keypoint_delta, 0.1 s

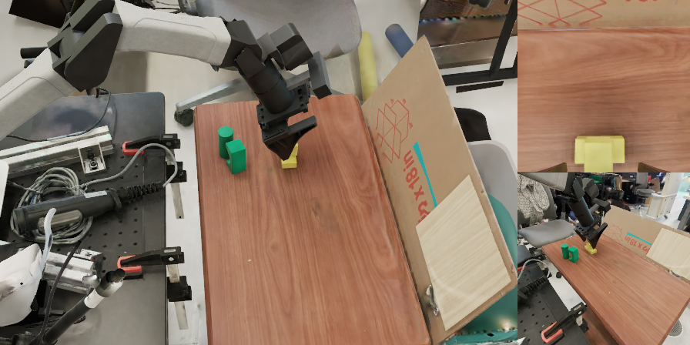R 44 960 950, 48 88 3, 7 -1 -100, 74. Camera 1009, 0 74 67, 100 0 0

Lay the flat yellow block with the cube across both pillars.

R507515502507495508507498499
